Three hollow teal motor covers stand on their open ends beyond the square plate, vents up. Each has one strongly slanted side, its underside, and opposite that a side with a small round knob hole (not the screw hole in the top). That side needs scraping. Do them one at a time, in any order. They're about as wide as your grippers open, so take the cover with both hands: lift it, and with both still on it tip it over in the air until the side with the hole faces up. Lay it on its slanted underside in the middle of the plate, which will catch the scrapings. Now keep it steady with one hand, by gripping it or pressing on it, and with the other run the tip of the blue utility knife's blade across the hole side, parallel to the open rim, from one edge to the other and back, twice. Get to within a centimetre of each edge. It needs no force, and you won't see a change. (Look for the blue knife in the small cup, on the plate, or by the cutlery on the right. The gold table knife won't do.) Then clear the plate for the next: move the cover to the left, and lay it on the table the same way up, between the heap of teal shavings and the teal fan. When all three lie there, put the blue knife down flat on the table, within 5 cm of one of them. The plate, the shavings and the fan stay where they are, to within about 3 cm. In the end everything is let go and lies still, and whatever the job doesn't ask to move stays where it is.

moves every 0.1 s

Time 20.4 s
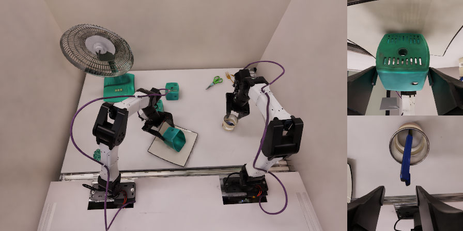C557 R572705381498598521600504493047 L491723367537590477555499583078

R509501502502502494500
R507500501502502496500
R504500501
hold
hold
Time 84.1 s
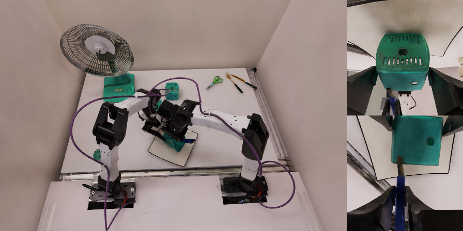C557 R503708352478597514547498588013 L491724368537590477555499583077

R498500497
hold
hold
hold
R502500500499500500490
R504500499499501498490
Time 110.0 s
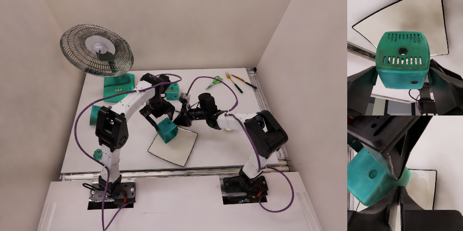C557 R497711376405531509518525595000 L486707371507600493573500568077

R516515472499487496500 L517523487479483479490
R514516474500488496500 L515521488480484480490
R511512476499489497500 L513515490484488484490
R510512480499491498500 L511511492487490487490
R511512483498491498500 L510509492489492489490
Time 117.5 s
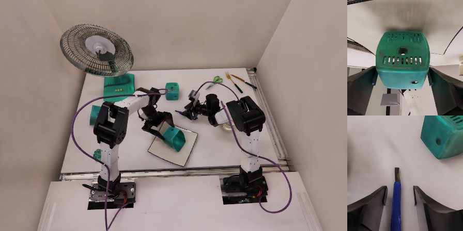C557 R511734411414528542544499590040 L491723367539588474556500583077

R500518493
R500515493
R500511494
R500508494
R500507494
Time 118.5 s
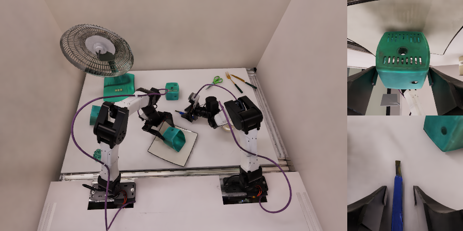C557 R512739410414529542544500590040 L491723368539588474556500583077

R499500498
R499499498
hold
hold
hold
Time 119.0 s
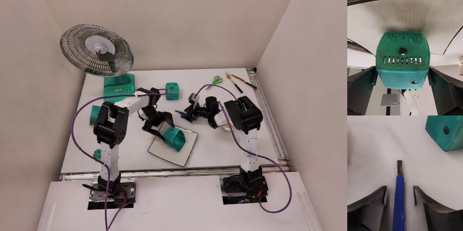C557 R512739410413529541543501590040 L491723368539588474556500583077

R500499500500500500460
R500499500500500500460
R500499500500500500473
R500499501500500499488
R500499501500500499488
R500499501500501499488
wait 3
R501499502
hold
R501500502
R501500501
R501499501
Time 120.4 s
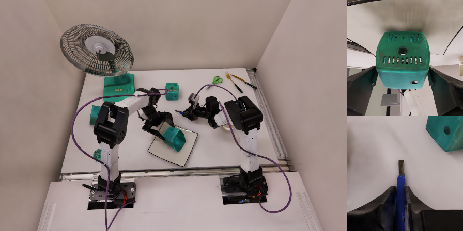C557 R512739409413529541543501590013 L491723368539588474556500583077

R503489498498501499490
R505479495496501498490 L500501500
R508467489496503494490
R509457484497505491490
R508456483499506490490
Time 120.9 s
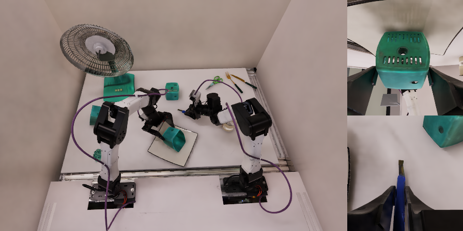C557 R515730407418538543548502588013 L491723368539588474556500583077

R507459479499506489490
R506468473497506487490
R507475470494507486490
R508476467494508485490
R507474466494508485490
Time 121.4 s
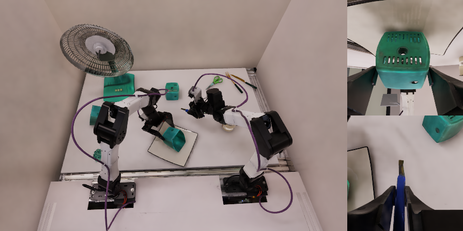C557 R518716397429552548554497584013 L491723368539588474556500583077

R506473468494508485490
R502471468494509486490
R498468470494509487490
R496469470494510488490
R492471468491510488490
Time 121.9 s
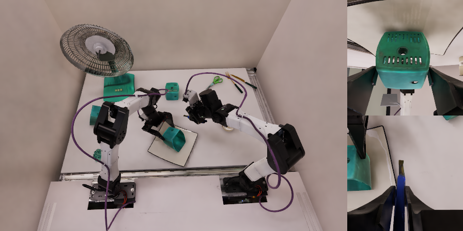C557 R519707381444569546557491582013 L491723368539588474556500583077

R489473467489510488490
R489477472490509490490
R485480472487508489490
R483487471483508487490
R485493480486507490490
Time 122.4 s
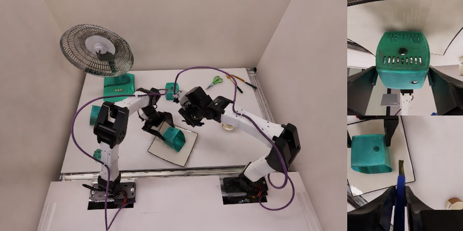C557 R514697369458582538559493581013 L491723368539588474556500583077

R481497484485505490490
R481499487484504490490
R480497494488503493490
R480506497491502496490
R487514497493502498490
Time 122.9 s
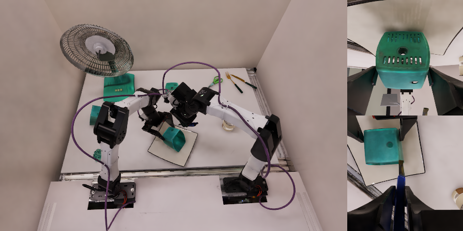C557 R510697366469591527559496581013 L491723368539588474556500583077

R486514501494502500490
R482513504496502502490
R482512504498502504490
R483509504499502505490
R483509504500502505490
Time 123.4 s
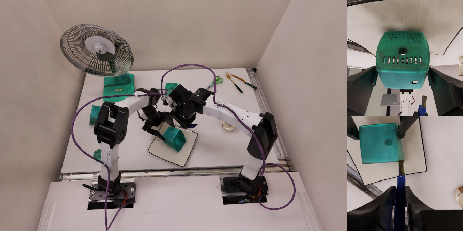C557 R510701366473593524559497581013 L491723368539588474556500583077

R484512504499502505490
R485516503499502504490
R486515502499502504490
R486512502499502504490
R486509502499502504490
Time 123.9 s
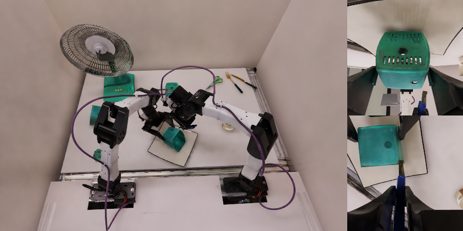C557 R509703366473593524559497580013 L491723368539588474556500583077

R485507503499502504490
R486507502499502504490
R486507502499502504490
R487507502499501504490
R490506500
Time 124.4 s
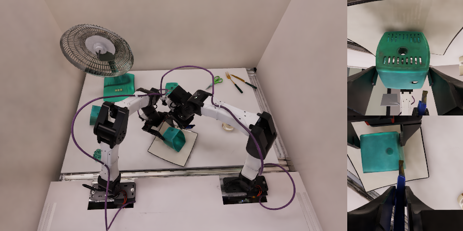C557 R507704367470592525561498579013 L491723368539588474556500583077

R494505499
R498502498
hold
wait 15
R503500498499500499490
R505501496498500497490
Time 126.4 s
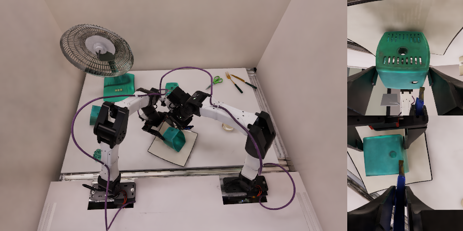C557 R506705366469592523561500579013 L491723368539588474556500583077

R507501495498500497490
R507501495498500497490
R500500492499498498490
R496500487499496498490
R491500481499494498490
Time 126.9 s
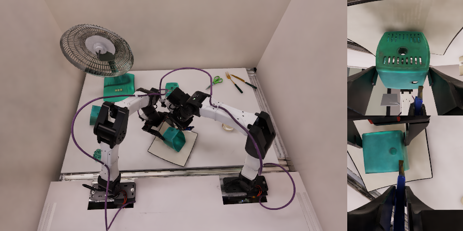C557 R506706365471593523560499580013 L491723368539588474556500583077

R486499475499492499490
R485499473499491499490
R486500473498491500490
R488500476498492499490
R490500478498493499490
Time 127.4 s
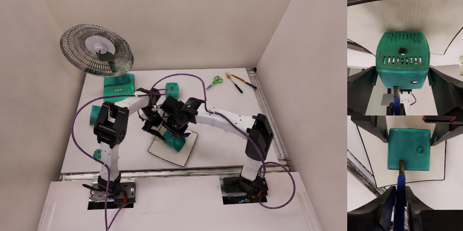C557 R500706355469593519550499587013 L491723368539588474556500583077

R494500483499495499490
R495500487499496499490
R497499493
R497499497500499501490
R499499498499500500490
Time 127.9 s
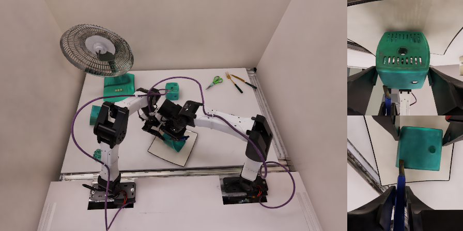C557 R499706352469594517547499588013 L491723368539588474556500583077

R501500498
R504499504499502500490
R507499510499504500490
R511499518499506500490
R514499524499508500490
R517499528500510500490
R517499527501509500490
R514499521501507499490
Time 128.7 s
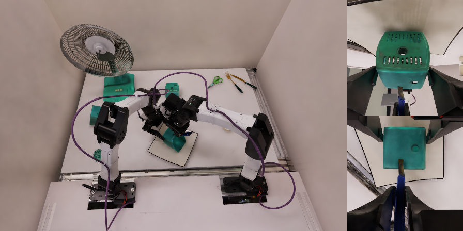C557 R503706359470594518554501584013 L491723368539588474556500583077

R512499517501506499490
R511499514501505499490
R511499514501505499490
R512499514501505499490
R510499512501505499490
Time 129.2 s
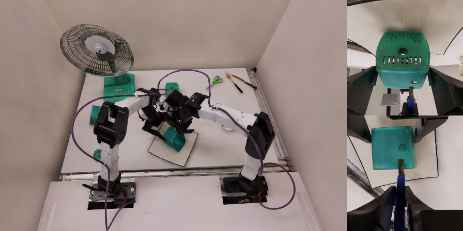C557 R505706362471594519558501582013 L491723368539588474556500583077

R510499510501504499490
R509499509500504498490
R507499509501503499490
R505499509501503500490
R505499509502503499490
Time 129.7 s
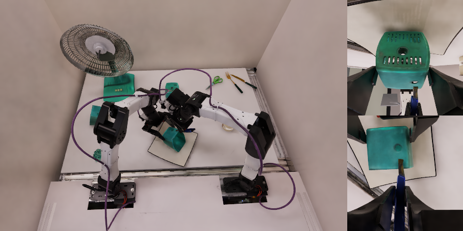C557 R506706363471594519559502581013 L491723368539588474556500583077

R504498508502503499490
R504498507
R504499507
R504499507
R503498507
R503499506
R502498505
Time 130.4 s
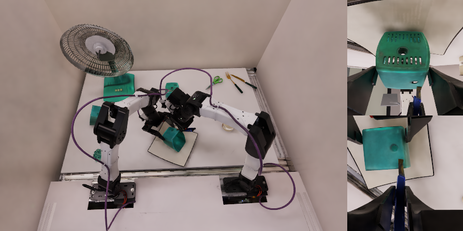C557 R507706365472594521560500580013 L491723368539588474556500583077

R501498504
R500498502
R499498501
R498498501
R498498501
R498498501
R498498501
R498499501
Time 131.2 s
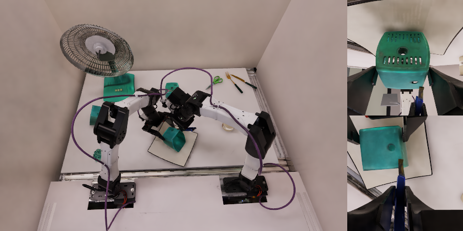C557 R508706365473594522561499579013 L491723368539588474556500583077

R498499501
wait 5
R501502498499500500490
R503502497498500499490
R499502491498498499490
R495502486498496499490
R489502480498493499490
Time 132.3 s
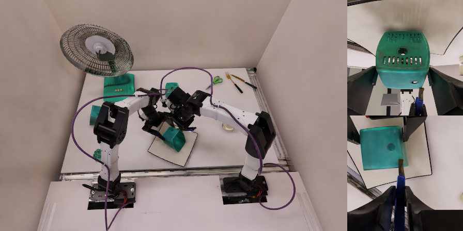C557 R508705365473594521561499580013 L491723368539588474556500583077

R485502475499491500490
R482502470499489500490
R483502469499489499490
R486502471498490499490
R489502473498491499490
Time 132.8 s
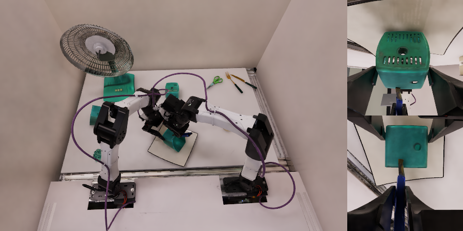C557 R502705356471594518551499586013 L491723368539588474556500583077

R493502478498493498490
R495502482498494498490
R497502487498496499490
R497502491499497500490
R498502493
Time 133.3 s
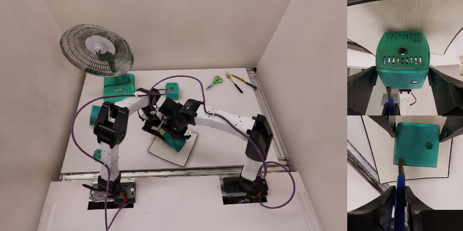C557 R501705353471594517548499588013 L491723368539588474556500583077

R499502492499498499490
R502502498499500499490
R505502504499502500490
R508502511499504500490
R511502517499506500490
R514502520499507500490
R513502518499507500490
R511502513499505500490
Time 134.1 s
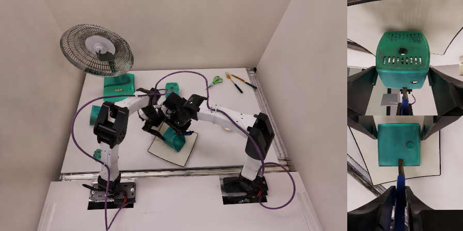C557 R505705360472594519555500583013 L491723368539588474556500583077

R509502509499504500490
R507502506
R507502505499502499490
R507502505499502499490
R506502503
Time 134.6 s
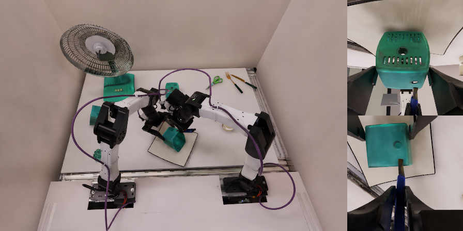C557 R507705363473594520559500581013 L491723368539588474556500583077

R506502503499502499490
R506502502
R504502501
R503502501
R502502499
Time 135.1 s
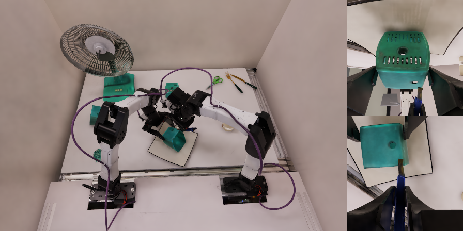C557 R508705364474594520561500580013 L491723368539588474556500583077

R501502499
R501502499
R501502499
R501502499
R501502499
R501502499
R501502499
R501502499
R501502499
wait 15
R496501494500498500490
R492501489500496500490
R487501482500493501490
R483501477500491501490
R479501471500489501490
R479500468499489501490
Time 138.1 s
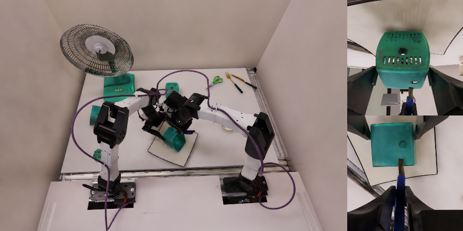C557 R505706360473594519556499583013 L491723368539588474556500583077

R482500470499490501490
R485501472499491500490
R489500478499493500490
R492500482499494500490
R494500488499496501490
